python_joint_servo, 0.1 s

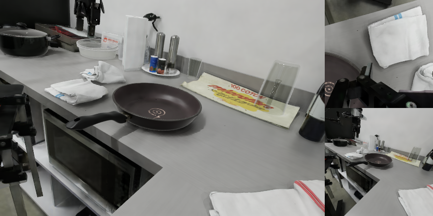R joints 14 -6 14 -144 8 136 7, 381 222 230, -8 5 -100, -26 96 7, 89. Camera 302 -526 343, 43 79 -43, 90 -41 14
arm.servo_j([0.246, -0.097, 0.246, -2.522, 0.141, 2.378, 0.119])
arm.gripper.move(0.089)

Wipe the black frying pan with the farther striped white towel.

arm.servo_j([0.267, 0.049, 0.276, -2.408, 0.061, 2.426, 0.204])
